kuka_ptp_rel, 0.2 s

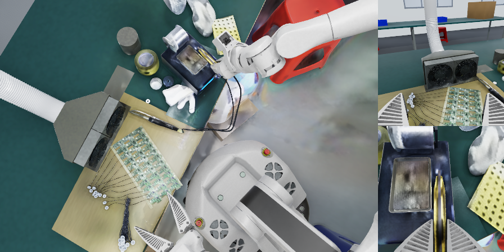R joints 50 -61 -125 -116 136 -16 -53, 543 -231 96, 40 -3 -92, -5 -100 1, 17. L joints 129 -4 -8 -163 -4 17 -5, 335 262 209, 92 2 -38, 1 -100 -1, 119. Camera 333 120 1074, 12 -12 -98, -71 -70 0

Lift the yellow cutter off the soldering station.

R: PTP_REL {A1 0.99, A2 -0.38, A3 0.36, A4 -0.54, A5 0.85, A6 -0.78, A7 -0.76}
R: GRIP(0.0)
